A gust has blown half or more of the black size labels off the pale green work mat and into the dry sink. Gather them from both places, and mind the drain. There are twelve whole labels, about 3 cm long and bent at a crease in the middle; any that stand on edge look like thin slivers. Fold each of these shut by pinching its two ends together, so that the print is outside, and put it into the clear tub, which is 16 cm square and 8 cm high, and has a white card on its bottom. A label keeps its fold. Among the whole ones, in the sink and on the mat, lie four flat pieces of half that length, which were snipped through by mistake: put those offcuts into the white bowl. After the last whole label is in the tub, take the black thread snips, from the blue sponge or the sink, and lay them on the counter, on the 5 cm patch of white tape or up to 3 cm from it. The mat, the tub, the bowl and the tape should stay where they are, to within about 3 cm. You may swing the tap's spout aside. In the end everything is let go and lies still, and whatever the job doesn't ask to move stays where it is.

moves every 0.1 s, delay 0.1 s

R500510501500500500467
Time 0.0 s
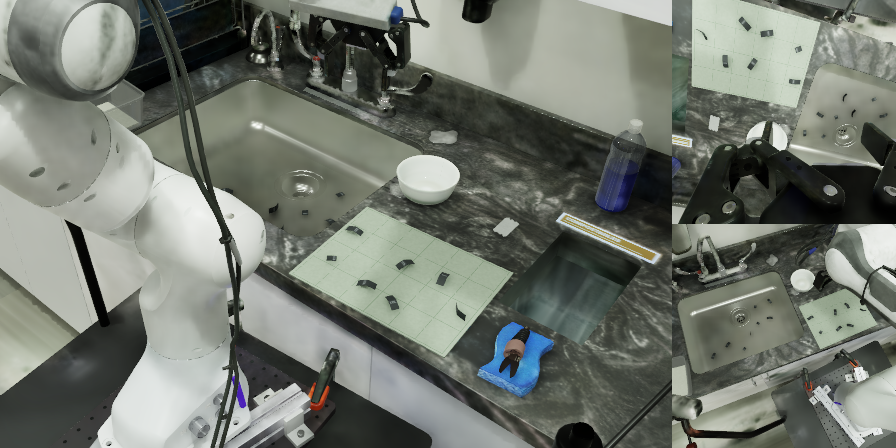C539 R505632492499600506409496542088e433560392

R501520502500501500467
R501544504499501500470
R502565507499502499480
R502584508498503499491
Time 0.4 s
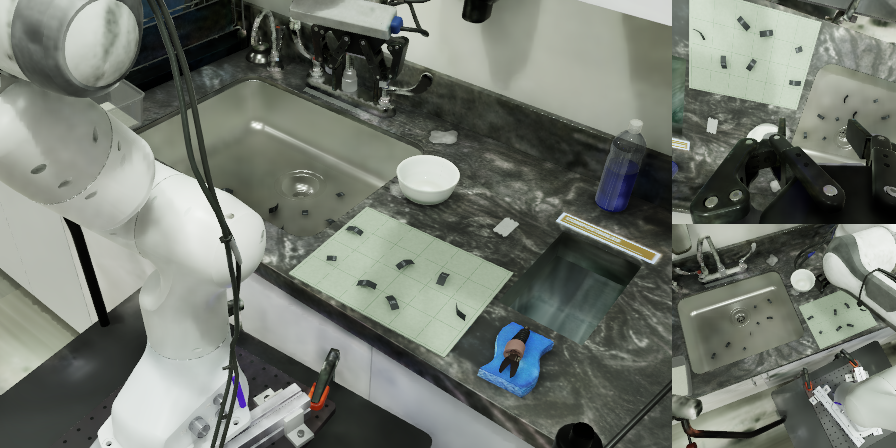C539 R505638492499600506409496542059e434559393

R502594508498503499500
R502598508497504499500
R502598508497504499500
R502596509497504499500
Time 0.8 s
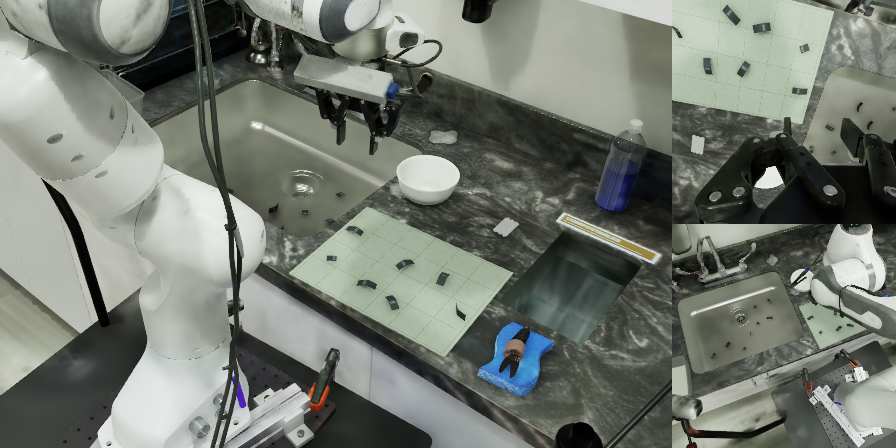C539 R506668495499600503410497544054e441556405

R503595510497503499500
R503584510498503499500
R502575510498503499500
R501556509499503499500
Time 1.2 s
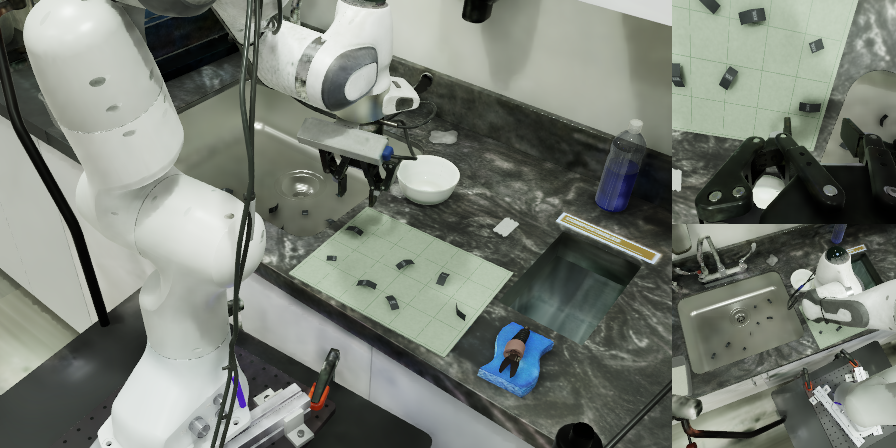C539 R507691496499600501411499546054e450554419

R500540508
R499522507
R499508507
R500500508
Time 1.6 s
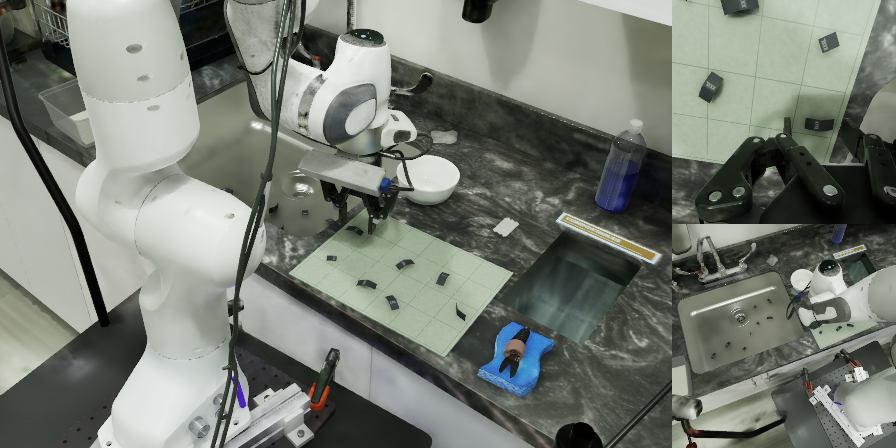C539 R507704496500600499412500547054e458556431

R500497508
R499497507
R498498506
R498499505
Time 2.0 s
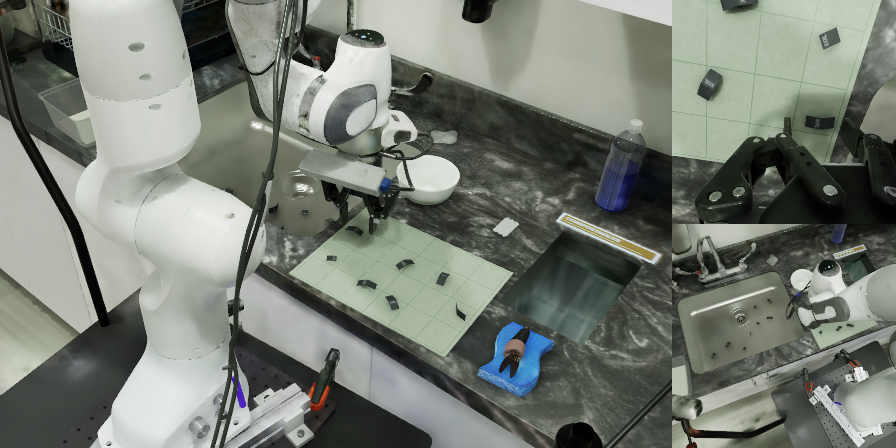C539 R507704497500600500412500547054e458556432

R498499503
hold
hold
hold
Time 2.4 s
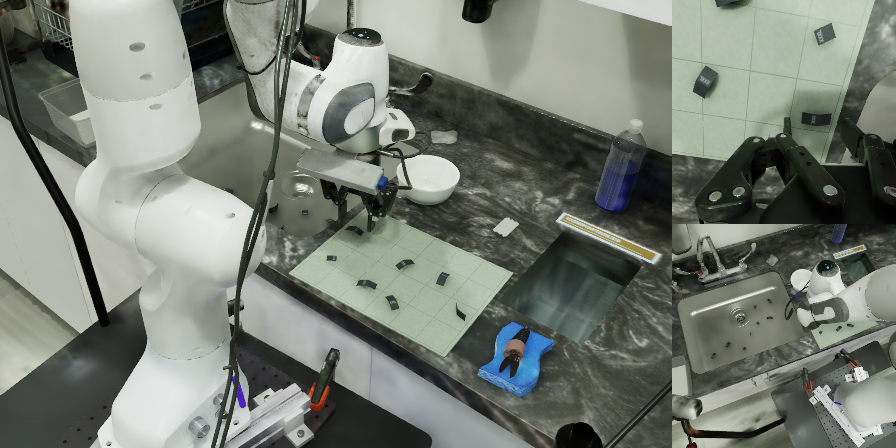C539 R507704498500600500412500548054e458556432

hold
R499502501500502500500
R498504503500504500500
R498506502499504500500
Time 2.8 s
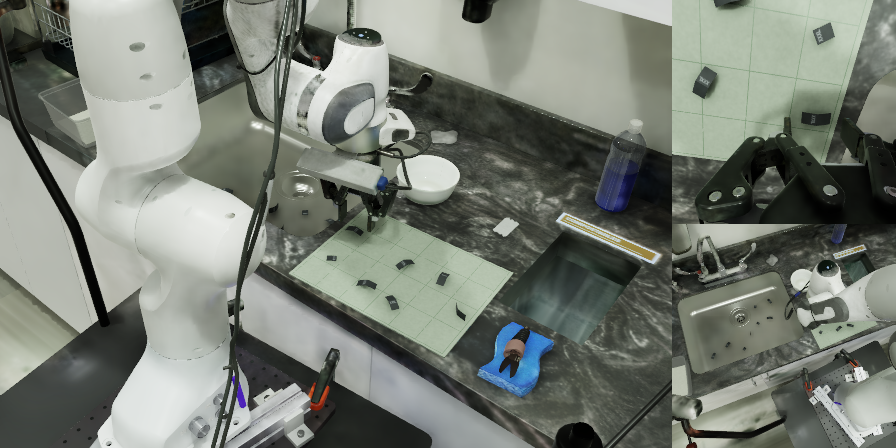C539 R507704498500600501413500549054e458556432

R497509501
R498510500
R499511499
R499511498
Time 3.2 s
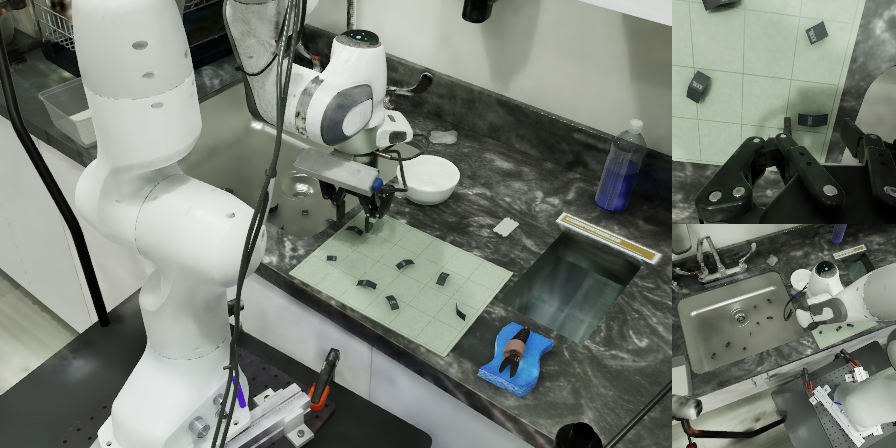C539 R506705499500600500414500551054e458556433

R499511498
R499511498
R499511498
R499512498
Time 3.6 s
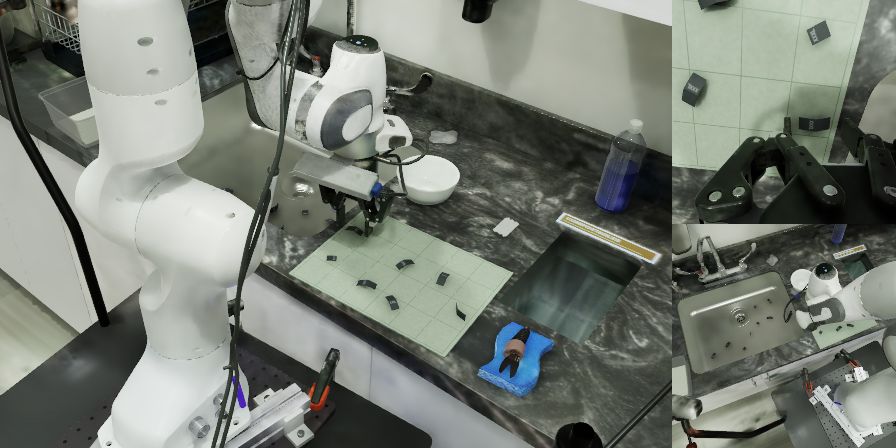C539 R506707499500600500414500551054e459557435

R499512498
R499512498
R499512498
R500500500
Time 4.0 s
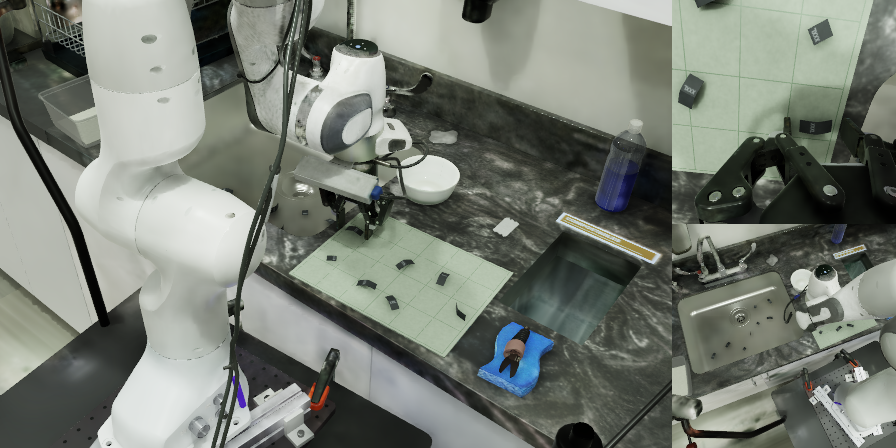C539 R506709499500600500414500552054e460557436

hold
R500499500
hold
R500497499
R500495499
R500495499
R500495499
R499495498
R499496498
R499496498
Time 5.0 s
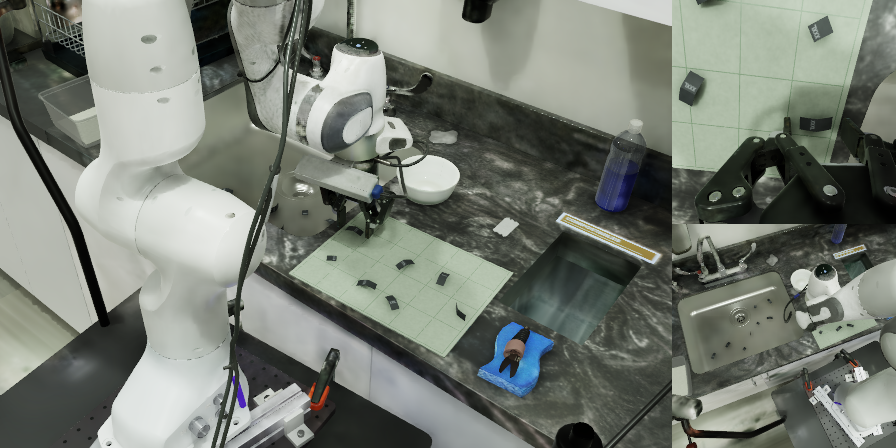C539 R506708499501600500414500552054e460557436

R498497497
R499498498
R499499498
hold
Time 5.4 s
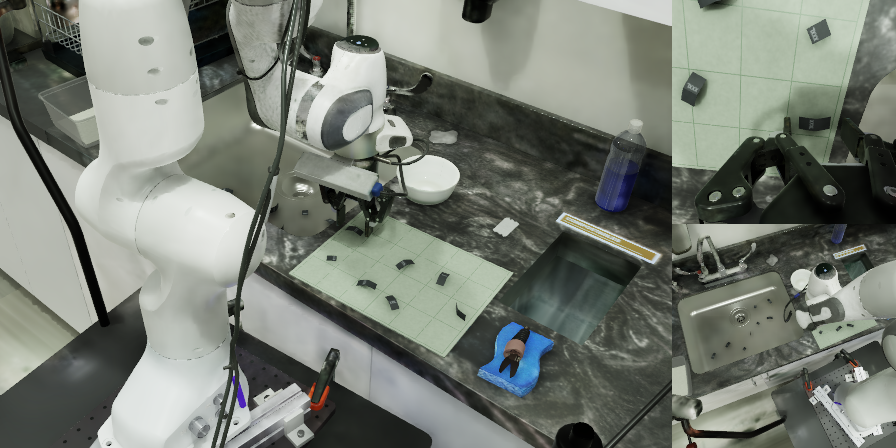C539 R506707499500600500414500552054e460557435

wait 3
R500502499
R500502499
R500502499
R500502499
R500502499
R500502499
hold
hold
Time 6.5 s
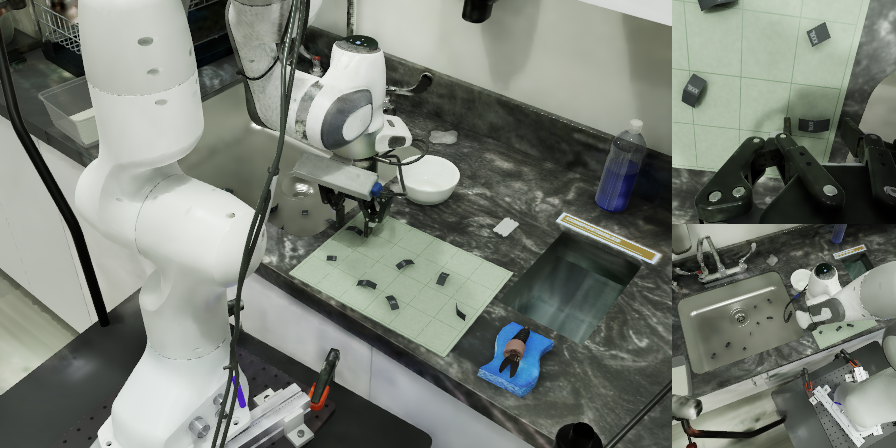C539 R505707498500600499414500551054e459557435

hold
R501501501
R501501501
R501501501
R501501501
R501501501
R501501501
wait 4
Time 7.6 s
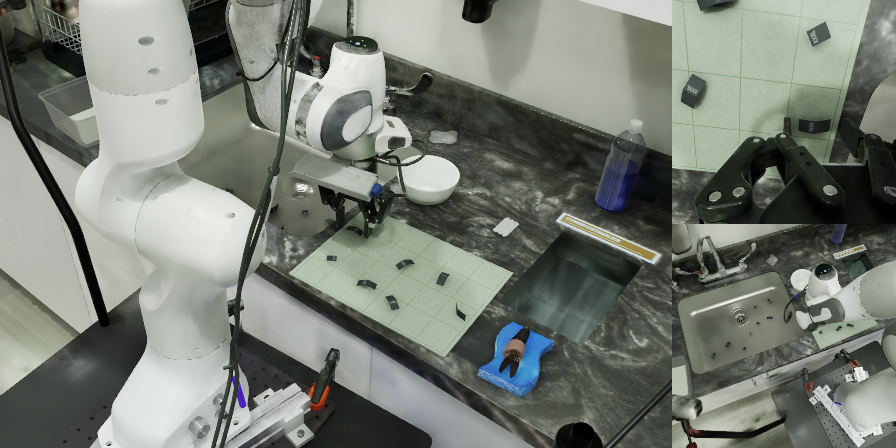C539 R506708499500600500414500551054e460557435

hold
R501500500501500500460
R501500500500500500460
R500500500500500500460
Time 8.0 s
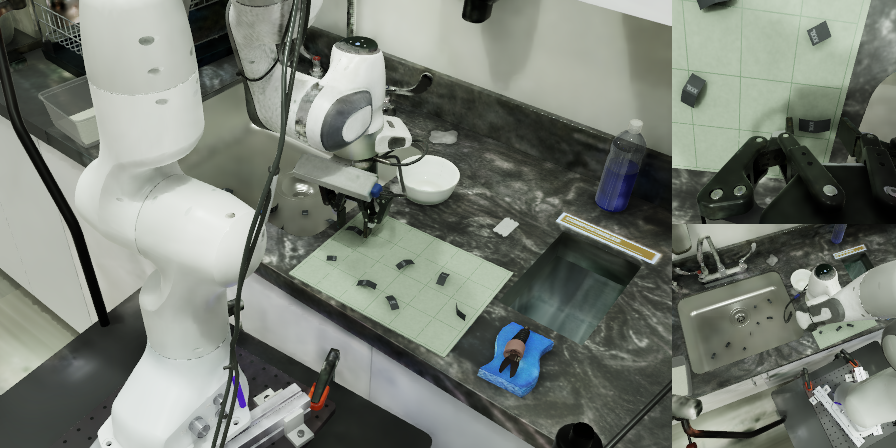C539 R506708499500600500414500551045e460557435

R500500499500500500461
R500500500500500500471
R500500500500500500481
R500500500500500500491
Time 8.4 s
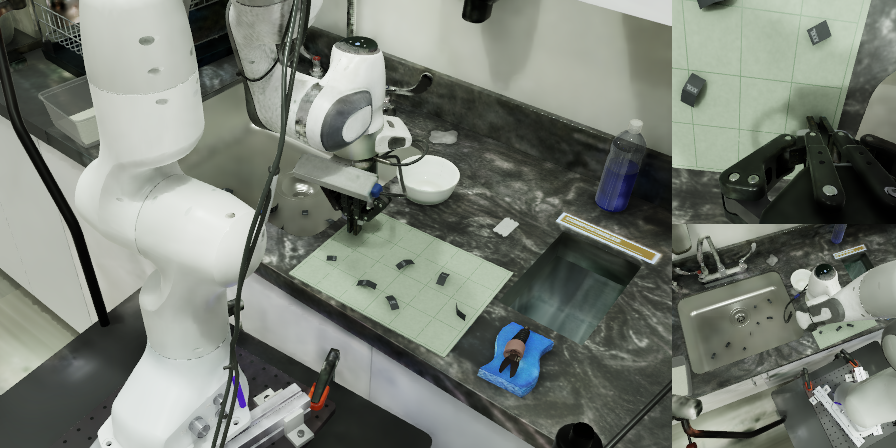C539 R506708499500600500414500551007e460557435

R500500500500500500495
R500500500500500500495
R500490500500500500495
R499480500
R491457504500499501495
R482436507500497502495
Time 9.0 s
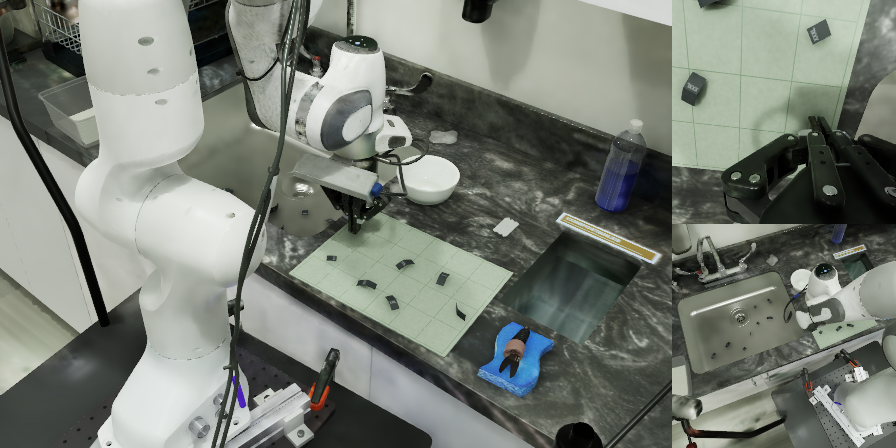C539 R506707499501600500414500551006e458557433

R467420514501493505495
R454411519502489507495
R443410522504484510495
R438413523505480513495
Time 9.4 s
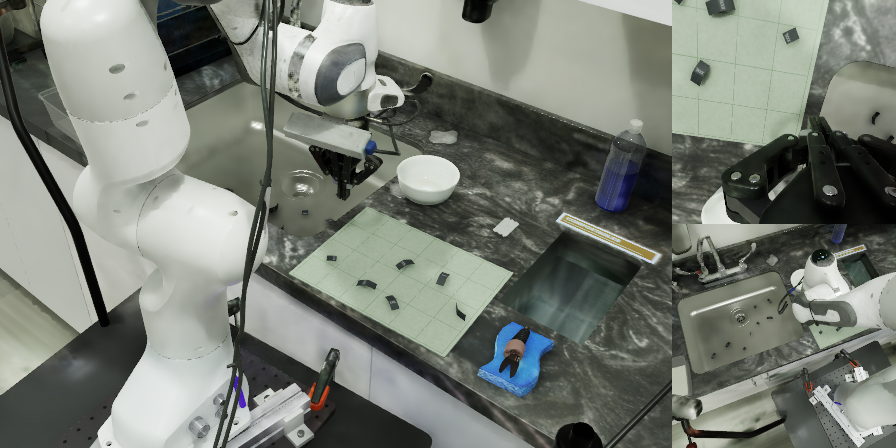C539 R499688503497600500411498546006e450554421

R438416523506477515495
R439418523507475516495
R440419524508473517495
R440419525509473518495
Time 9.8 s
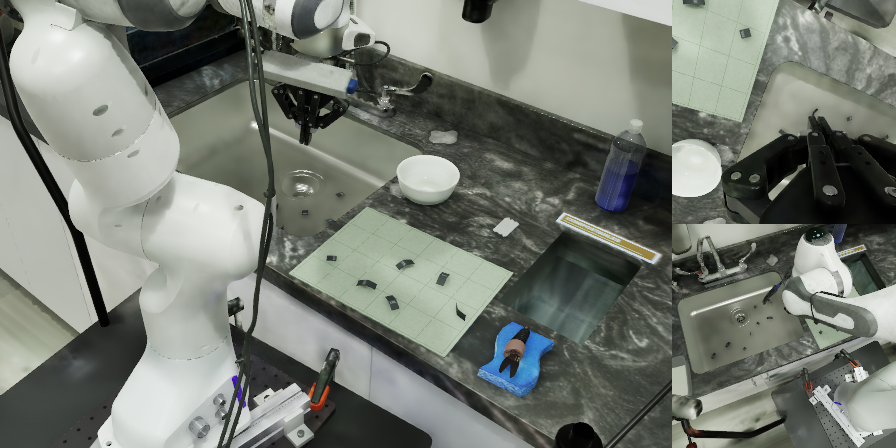C539 R480662511484599503404484524006e444555407

R440418525510472518495
R440418526511472518495
R440418526511473517495
R440418526512473517495
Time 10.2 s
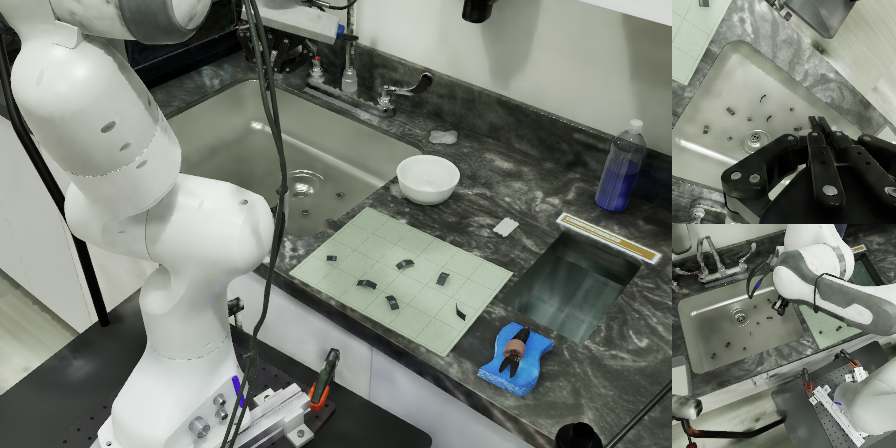C539 R466643518470595506404470501006e445556403

R440418526512475516495
R440417526512476515495
R442419526511479513495
R443421527510481512495
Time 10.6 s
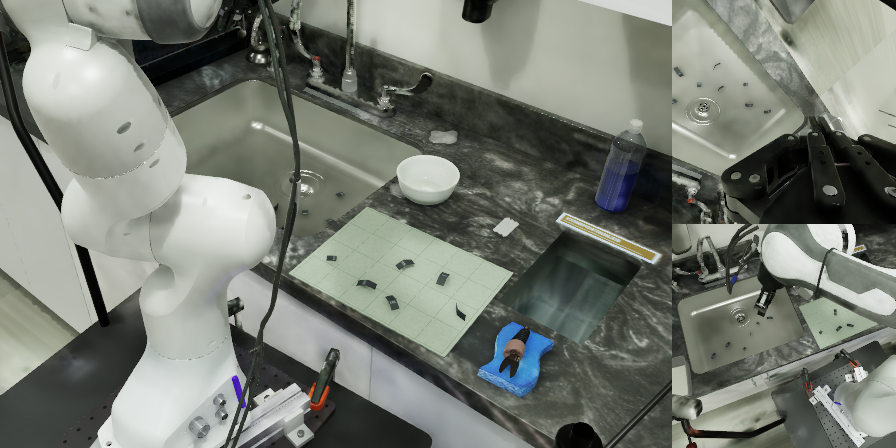C539 R450620525457590509411460478006e446556403

R449430525507486509495
R455438523504489507495
R464453518501492505495
R471464514500495504495
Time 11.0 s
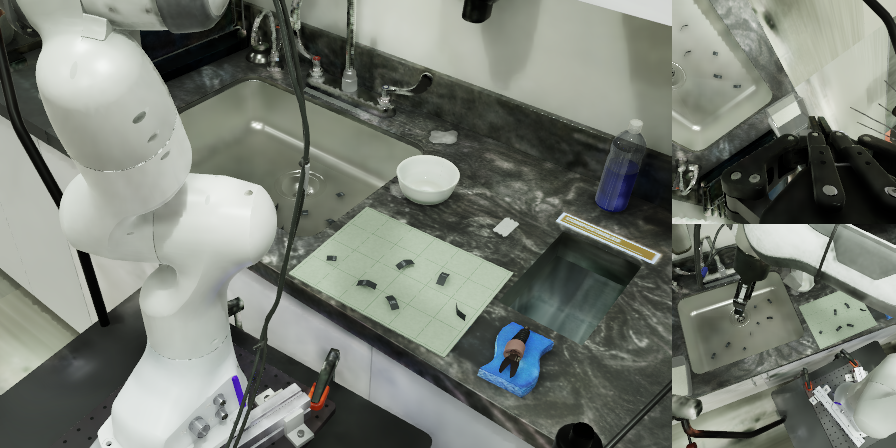C539 R437602531451586511417457465006e448555406

R479476510499496503495
R484484506499497503495
R487488503499497503495
R489490501499497504495
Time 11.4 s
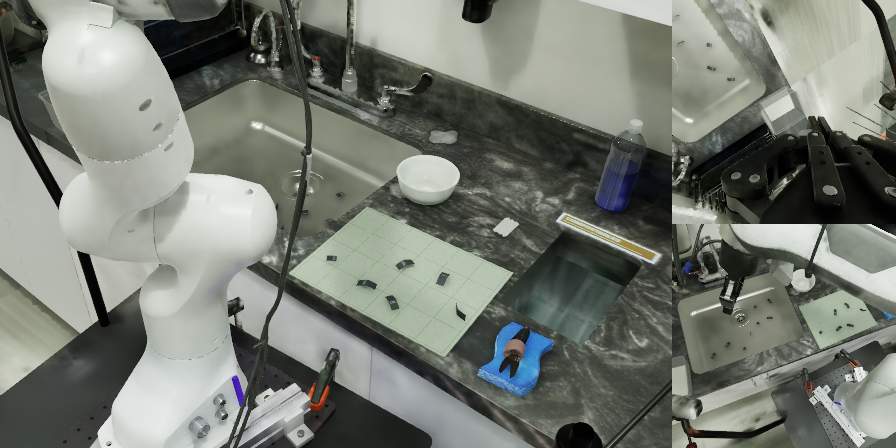C539 R433596534451586511417457463006e448555409

R489491500499497504495
R489491500499497504495
R491492501500498503495
R494495501
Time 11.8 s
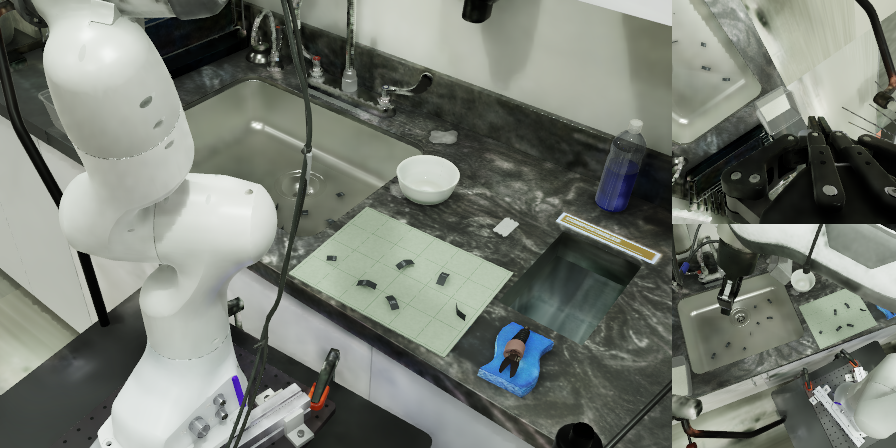C539 R431595534448585509419455463006e448555410

R497498501
hold
hold
hold
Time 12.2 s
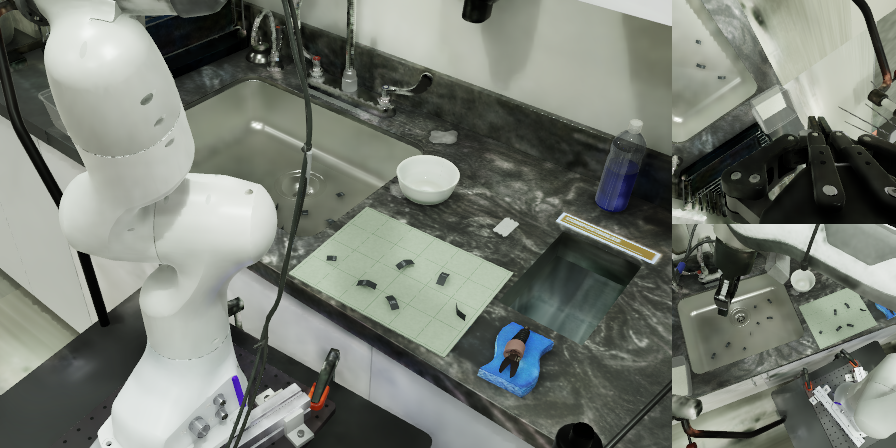C539 R430594534447585509420454462006e448554411

hold
R501501501499500499495e500500502
R500505506498502498495e500499507
R498510514495505497495e500499515
R496518523492508496495e500499526
R493526534489512494495e500499537
R492534544487515491495e500501547
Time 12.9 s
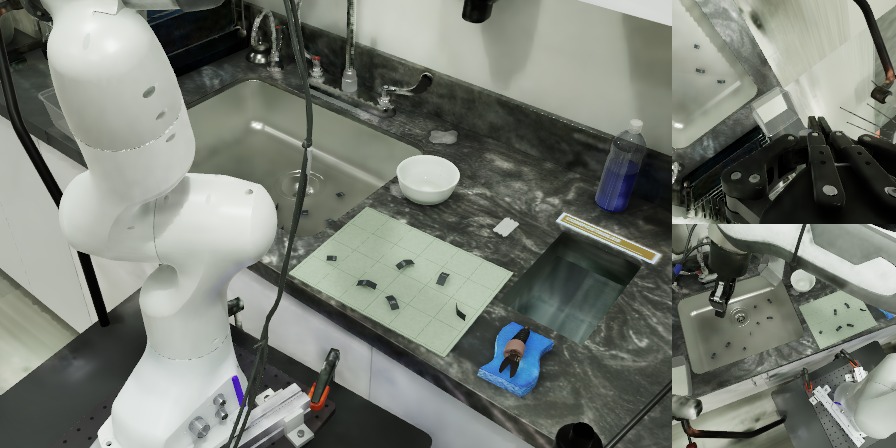C539 R429596537448585506419452467006e448554415

R490541552486518489495e500503556
R486547558485519488495e499506563
R482552561484521488495e498511569
R478557564484522488495e497516573
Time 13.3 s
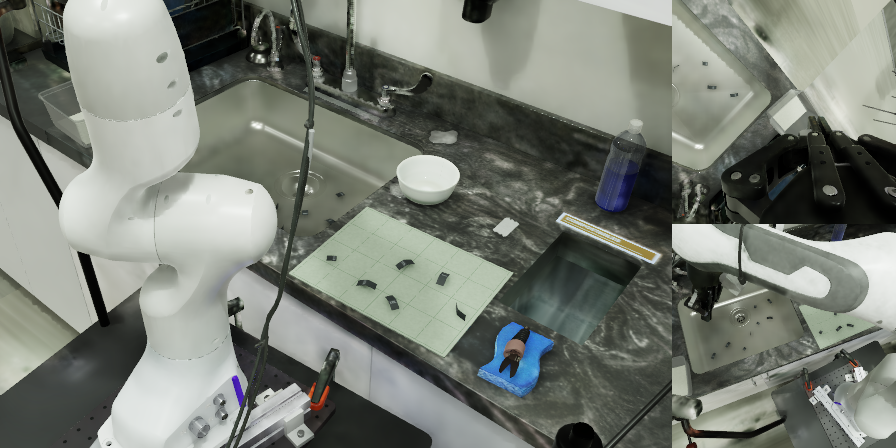C539 R423610551455589500411455491006e448556431

R474562565484524488495e496521575
R471567564485525488495e495527576
R467570562486525489495e493532575
R464572559487525489495e492537572
